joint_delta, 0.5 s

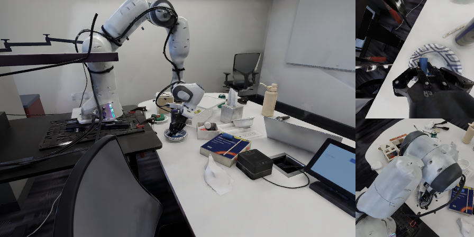R joints -14 48 4 -129 6 150 49, 348 -35 29, -43 20 -88, 85 43 -32, 29. Camera -42 -1002 580, 37 84 -39, 92 -40 0

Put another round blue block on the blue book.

R496450503473501475500471
